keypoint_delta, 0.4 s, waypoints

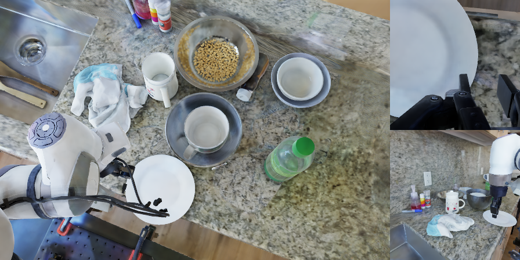R -194 897 149, 16 99 -5, -95 16 27, 30. Camera 1145, 0 96 28, 100 0 0

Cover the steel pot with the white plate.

R462516473579453491581491482
